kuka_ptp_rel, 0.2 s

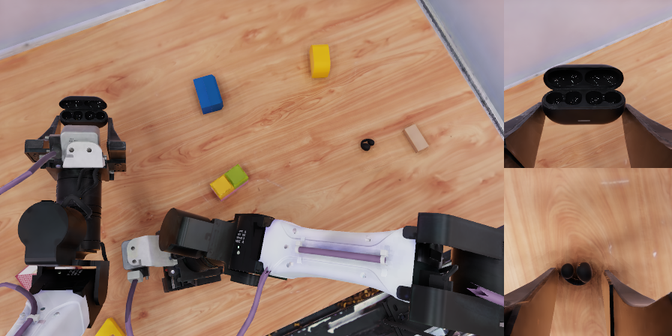R joints 56 113 68 -11 -15 -19, 227 83 18, 11 60 -79, 98 -18 -1, 42. L joints -22 99 43 58 -4 16, 464 140 178, 95 -31 1, -30 -92 -27, 68. Camera 157 -6 755, 24 -10 -96, -39 -92 0

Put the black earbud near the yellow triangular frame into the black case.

R: PTP_REL {A1 0.05, A2 0.02, A3 0.00, A4 0.04, A5 0.02, A6 0.04}
R: GRIP(42.5)
L: GRIP(54.7)
